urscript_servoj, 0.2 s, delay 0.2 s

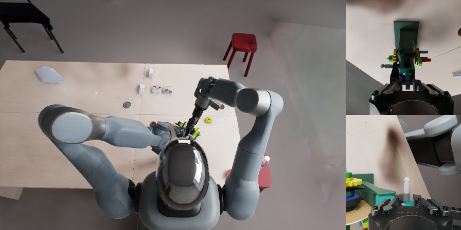R joints 71 80 -130 86 -74 39 71, 373 -56 244, -50 34 -80, -69 41 60, 23. L joints -97 -71 108 -138 16 1 25, 373 -21 298, 53 -36 -77, 56 83 -1, 21. Camera -116 27 1247, 52 0 -85, 2 -100 1
servoj([1.2442, 1.3890, -2.2612, 1.4978, -1.2895, 0.6728, 1.2403]) # right
rq_move(197) # right
servoj([-1.6935, -1.2379, 1.8819, -2.4016, 0.2815, 0.0233, 0.4445]) # left
rq_move(203) # left

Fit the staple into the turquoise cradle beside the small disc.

servoj([1.2722, 1.3663, -2.2865, 1.4417, -1.3305, 0.6809, 1.2950]) # right
rq_move(100) # right
servoj([-1.6927, -1.2351, 1.8862, -2.4009, 0.2883, 0.0090, 0.4389]) # left
rq_move(172) # left
